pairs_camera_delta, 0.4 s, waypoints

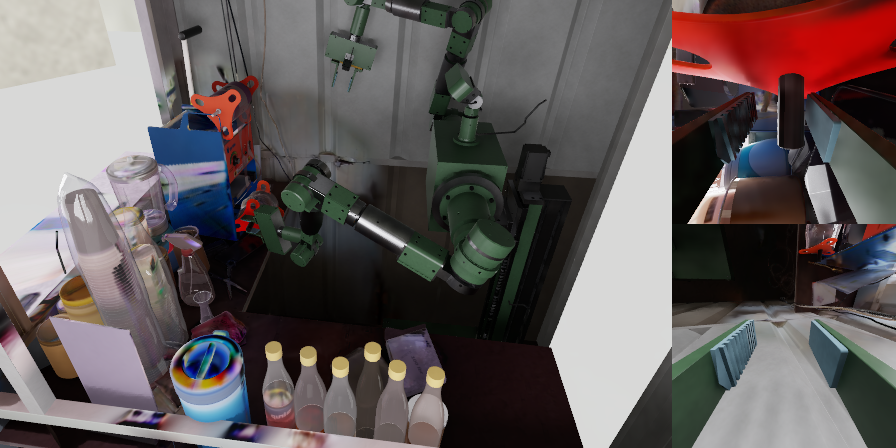R 19 -467 1515, -26 76 59, -96 -29 -4, 49. L -288 0 1480, -80 -16 58, 23 82 53, 44. Camera 905, 0 -83 -56

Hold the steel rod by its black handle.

R: rotation rx=+0.0 ry=+0.1 rz=+0.1 grip=-1 | L: position x=+1 y=+2 z=+1 rotation rx=-0.3 ry=+0.1 rz=-0.1 grip=-44
